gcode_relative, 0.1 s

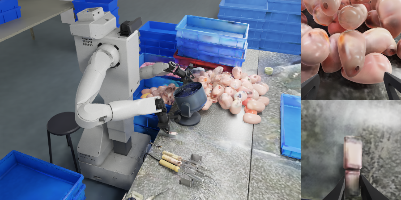R 466 -265 48, 31 4 -95, 16 -99 1, 21. L 499 285 121, 82 23 -53, 25 -97 -4, 89. Camera 805 -1510 1166, -28 78 -56, 94 34 0

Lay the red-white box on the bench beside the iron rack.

T1 G91 G1 X0.2 Y1.3 Z-0.8 A0.1 B-0.2 C0.1 S10.6
T2 G91 G1 X0.0 Y0.0 Z0.0 A0.0 B0.0 C0.0 S89.8
